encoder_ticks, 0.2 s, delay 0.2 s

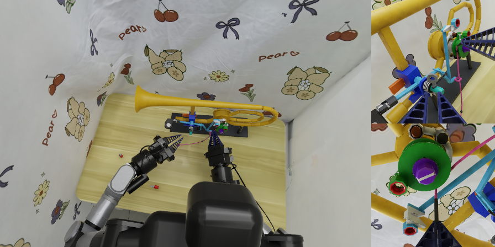R joints -12 -19 45 -92 -78 -39 -13, 475 -49 211, 98 17 7, -8 77 -63, 3. L joints -3 38 -16 -107 -68 -22 5, 437 94 220, 68 -73 -9, -72 -64 -26, 13. Camera 20 56 1292, 41 2 -91, 7 -100 1
1910,1832,2558,1001,1157,1607,1903,3,2014,2481,1864,832,1269,1800,2108,13

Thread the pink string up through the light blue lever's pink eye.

1868,1808,2606,1077,1243,1503,2134,0,2014,2481,1864,832,1269,1800,2108,13
